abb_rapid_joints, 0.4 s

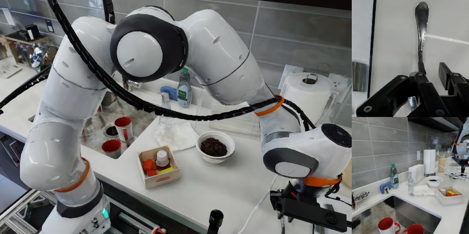R joints -47 32 -17 -111 14 139 -86, 280 -550 58, -1 2 -100, -21 98 2, 26. Camera -196 -444 733, 67 39 -63, 50 -86 0
MoveAbsJ [-46.8,31.9,-17.1,-110.5,14.4,139.2,-86.3], vmax, fine, tool0;
g_MoveTo 25.7;

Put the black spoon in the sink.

MoveAbsJ [-47.1,36.7,-16.2,-108.2,16.1,142.5,-86.0], vmax, fine, tool0;
g_MoveTo 25.9;
